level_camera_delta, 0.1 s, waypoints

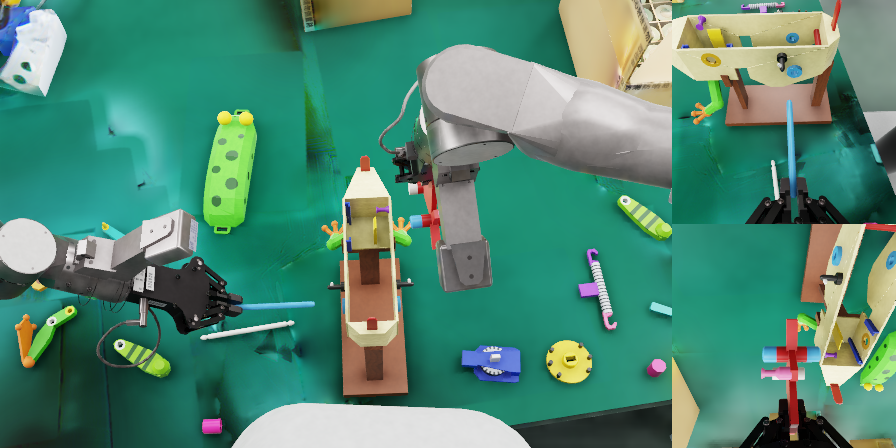R 62 756 471, -3 94 34, -100 0 -9, 6. L -176 872 367, 76 65 2, 2 0 -100, 6. Camera 1010, -5 88 48, 100 6 0

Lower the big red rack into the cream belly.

R450464459487505499494 L518492492500501500494
